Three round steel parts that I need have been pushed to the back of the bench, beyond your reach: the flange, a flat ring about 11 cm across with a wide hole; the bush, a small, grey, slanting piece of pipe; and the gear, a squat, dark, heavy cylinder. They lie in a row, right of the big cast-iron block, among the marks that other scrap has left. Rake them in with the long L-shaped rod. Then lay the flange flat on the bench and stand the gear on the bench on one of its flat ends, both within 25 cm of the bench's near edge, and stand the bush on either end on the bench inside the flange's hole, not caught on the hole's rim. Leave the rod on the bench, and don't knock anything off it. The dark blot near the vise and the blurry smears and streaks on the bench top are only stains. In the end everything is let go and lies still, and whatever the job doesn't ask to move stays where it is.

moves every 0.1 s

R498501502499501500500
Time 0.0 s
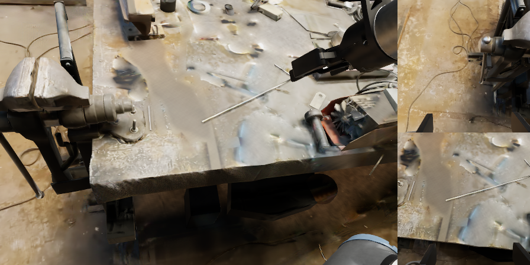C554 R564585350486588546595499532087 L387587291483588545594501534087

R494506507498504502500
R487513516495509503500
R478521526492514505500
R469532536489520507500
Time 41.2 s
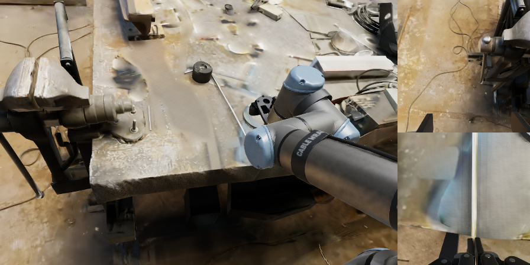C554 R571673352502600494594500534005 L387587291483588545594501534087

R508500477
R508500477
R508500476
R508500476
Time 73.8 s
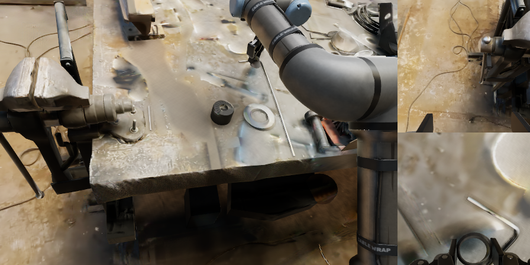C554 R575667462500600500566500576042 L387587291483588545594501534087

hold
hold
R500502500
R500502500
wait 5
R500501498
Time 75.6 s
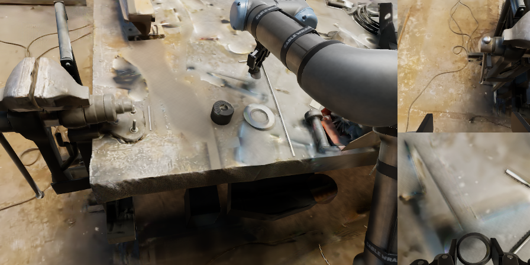C554 R573665442500600500565500576042 L387587291483588545594501534087

R498499402
R501502401
R503505404
R504507412
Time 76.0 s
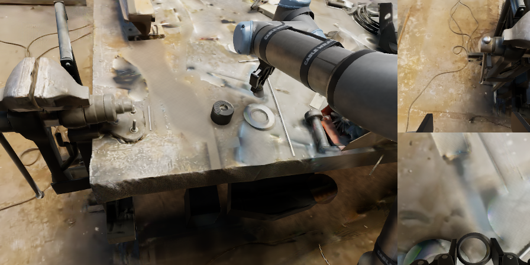C554 R574666419500600500565500576042 L387587291483588545594501534087

R504507425
R504506443
R503504462
R502502478
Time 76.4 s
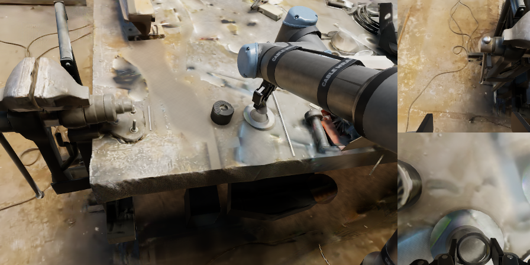C554 R575667404500600500565500576042 L387587291483588545594501534087

R501500488
R500499494
R500498497
R500498499
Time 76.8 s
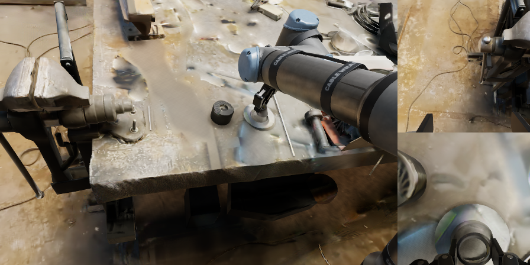C554 R575668402500600500565500576042 L387587291483588545594501534087

hold
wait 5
R499503500
R499506500
R499508500
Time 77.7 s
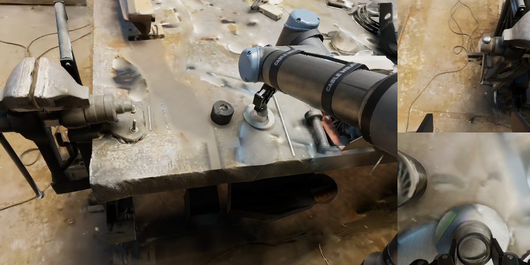C554 R575667402500600500565500576042 L387587291483588545594501534087

R499510499
R500510499
R500510499
R500509499
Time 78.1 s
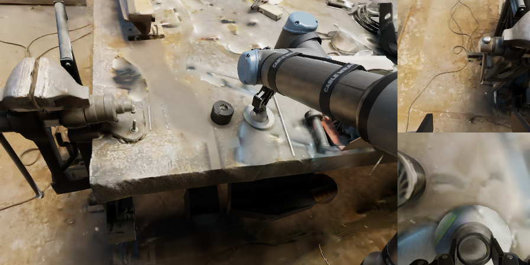C554 R575669402500600500565500576042 L387587291483588545594501534087

R500509499
R500508499
R500507499
R500506499
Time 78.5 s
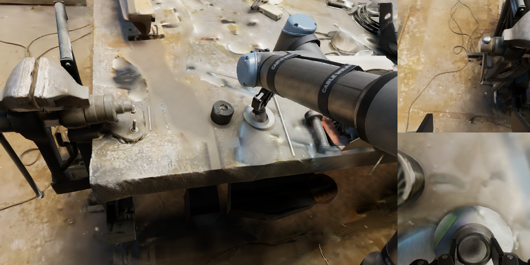C554 R575671402500600500565500576042 L387587291483588545594501534087

R500506499
R500506499
R500506499
R500506499
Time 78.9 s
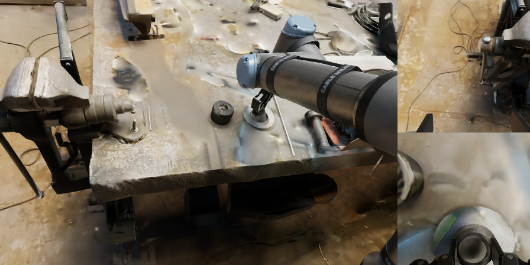C554 R575672402500600500565500576042 L387587291483588545594501534087

R500506499
R500506499
R500506499
R500506499
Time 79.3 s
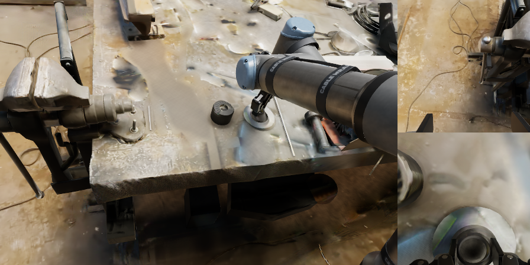C554 R575673402500600500565500576042 L387587291483588545594501534087

R500506499
R500505499
R500504500
R500503500
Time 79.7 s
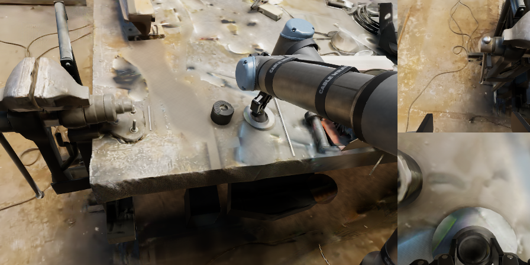C554 R575673402500600500565500576042 L387587291483588545594501534087

R500503500
R500502500
hold
hold
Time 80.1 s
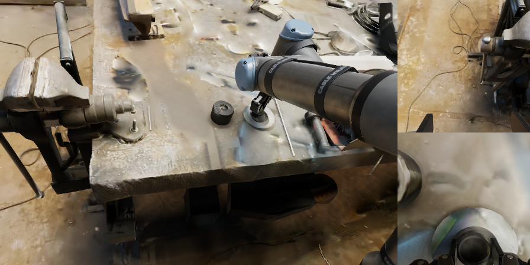C554 R575674402500600500565500576042 L387587291483588545594501534087

R500500500500500500540
R500499500500500500540
R500499500500500500540
R500498500500500500540
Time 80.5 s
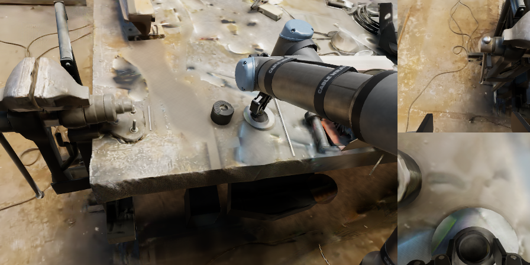C554 R575674402500600500565500576055 L387587291483588545594501534087

R500492500500500500540
R500486500500500500525
R500480500500500500510
R500480500500500500506
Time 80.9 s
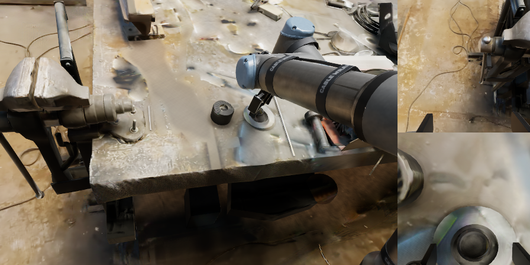C554 R575672402500600500565500576086 L387587291483588545594501534087

R500478500
R500477500
R500476501
R500475501
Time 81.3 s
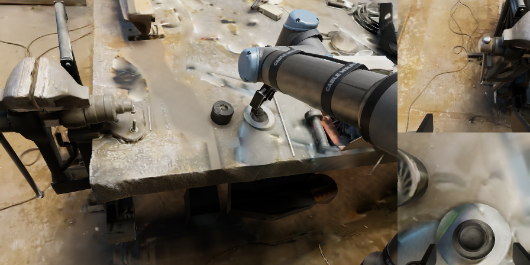C554 R575667402500600499565500576087 L387587291483588545594501534087

R500474501
R500478500
R500478500
R500477500
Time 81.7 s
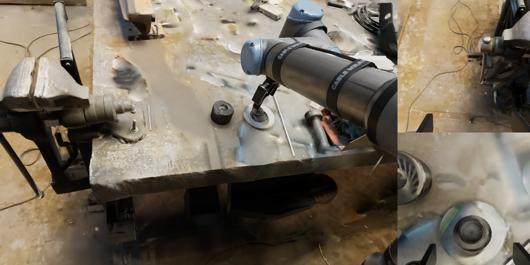C554 R575661402500600499565500576087 L387587291483588545594501534087

R500476500
R500478500
R500483500
R500489500
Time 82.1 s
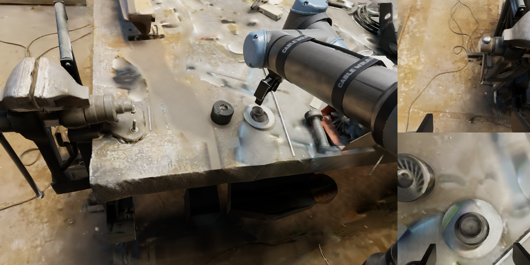C554 R575657402500600499565500576087 L387587291483588545594501534087

R500493501
R500496501
R500497501
R500498500
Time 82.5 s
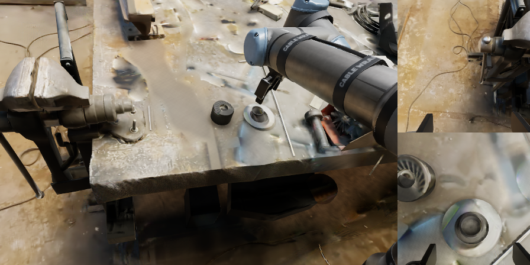C554 R575656402500600499565500576087 L387587291483588545594501534087

hold
hold
hold
hold
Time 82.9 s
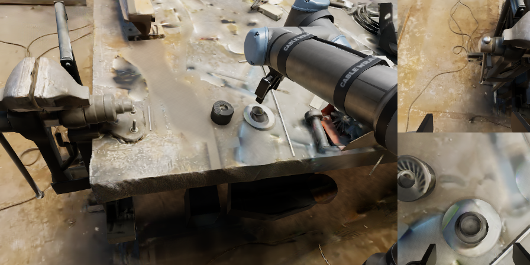C554 R575655402500600500565500576087 L387587291483588545594501534087

hold
hold
hold
hold
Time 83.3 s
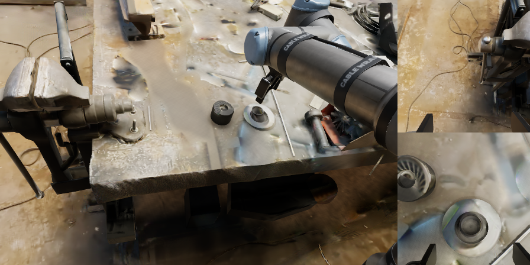C554 R575655402500600500565500576087 L387587291483588545594501534087

hold
hold
hold
hold
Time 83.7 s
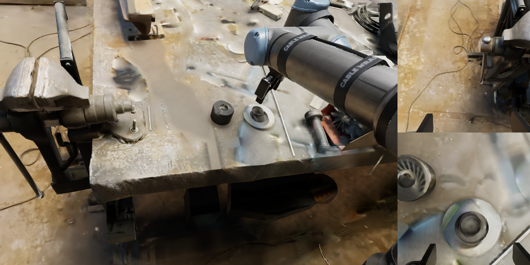C554 R575655402500600500565500576087 L387587291483588545594501534087

hold
hold
hold
hold
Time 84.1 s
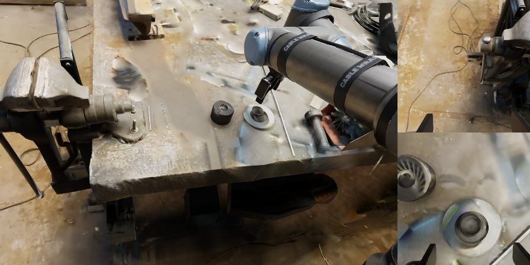C554 R575655402500600500565500576087 L387587291483588545594501534087

done
